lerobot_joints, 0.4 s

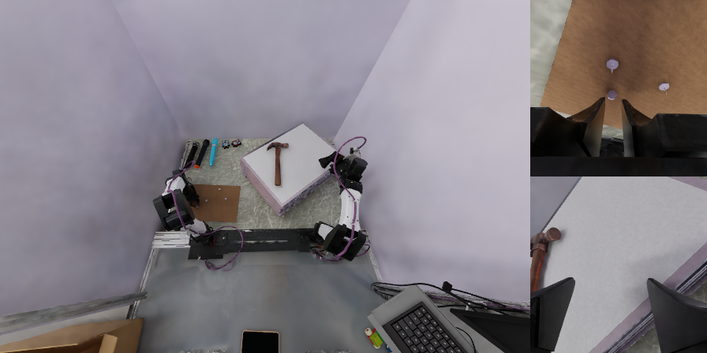R joints -24 62 51 -12 -31 21, 341 -351 252, 93 15 -33, -4 -85 -52, 87. L joints 26 88 51 -51 -1 -1, 195 401 33, 3 2 -100, 47 -89 0, 20. Camera -170 18 977, 51 -3 -86, -2 -100 3
{"right_j1.pos": -24.4, "right_j2.pos": 62.2, "right_j3.pos": 51.3, "right_j4.pos": -12.2, "right_j5.pos": -31.2, "right_j6.pos": 20.9, "right_grip.pos": 100, "left_j1.pos": 26.4, "left_j2.pos": 88.2, "left_j3.pos": 50.7, "left_j4.pos": -50.7, "left_j5.pos": -0.5, "left_j6.pos": -1.4, "left_grip.pos": 23}

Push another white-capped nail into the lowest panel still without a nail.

{"right_j1.pos": -24.4, "right_j2.pos": 62.2, "right_j3.pos": 51.3, "right_j4.pos": -12.2, "right_j5.pos": -31.2, "right_j6.pos": 20.9, "right_grip.pos": 100, "left_j1.pos": 27.1, "left_j2.pos": 89.2, "left_j3.pos": 49.6, "left_j4.pos": -49.0, "left_j5.pos": -0.3, "left_j6.pos": -0.9, "left_grip.pos": 22}
